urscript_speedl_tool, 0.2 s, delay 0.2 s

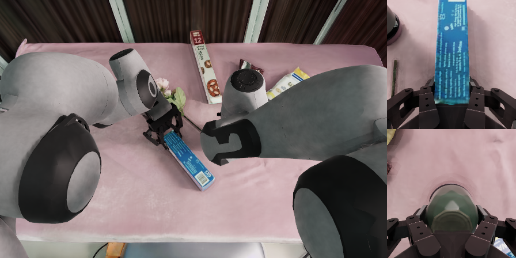R 104 816 336, 0 100 2, 4 2 -100, 69. L -86 842 336, 33 87 -38, -77 1 -64, 43. Camera 872, -2 91 41, 100 2 0

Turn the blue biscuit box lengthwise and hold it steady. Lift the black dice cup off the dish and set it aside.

speedl(in_tool([0.041, 0.145, 0.016, 0.00, 0.00, 0.00]), a=5) # right
rq_move(166) # right
speedl(in_tool([0.000, 0.044, -0.003, 0.25, -0.01, -0.40]), a=5) # left
rq_move(126) # left
